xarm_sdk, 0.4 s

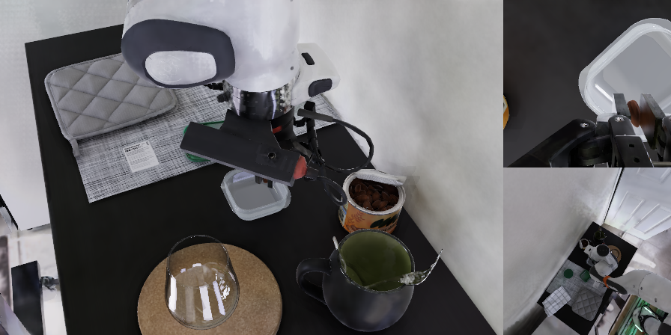R 591 -166 63, 9 10 -99, -72 70 0, 12. Camera 403 -628 621, 23 64 -73, 94 -34 0
arm.set_servo_cartesian([591.5, -165.6, 62.9, 179.9, 7.8, -134.2])
arm.set_gripper_position(118)

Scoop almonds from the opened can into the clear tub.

arm.set_servo_cartesian([581.4, -158.8, 44.7, 179.8, 7.9, -134.1])
arm.set_gripper_position(0)
